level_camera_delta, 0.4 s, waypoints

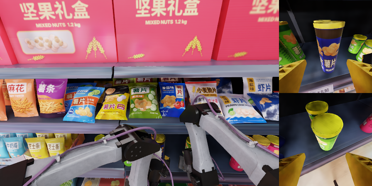R 279 640 489, 34 59 74, 91 0 -42, 92. L 73 584 498, 23 18 96, 97 3 -24, 92. Camera 385, -1 40 92, 100 2 0

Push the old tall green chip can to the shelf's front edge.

R496494488498504501501 L504485484495498499501
